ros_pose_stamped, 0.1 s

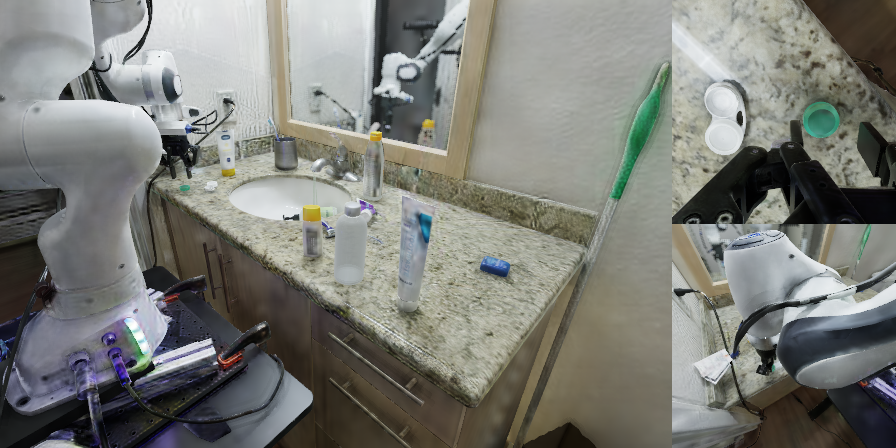R 359 483 48, 0 0 -100, -68 73 -1, 45. Camera -87 -574 398, 66 60 -44, 68 -74 1
pose: {position: {x: 0.3592, y: 0.4828, z: 0.0483}, orientation: {x: -0.365, y: 0.931, z: -0.003, w: 0.001}}
gripper: {position: 0.0447}

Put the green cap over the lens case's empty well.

pose: {position: {x: 0.3591, y: 0.4844, z: 0.0457}, orientation: {x: -0.366, y: 0.931, z: -0.003, w: 0.002}}
gripper: {position: 0.0443}
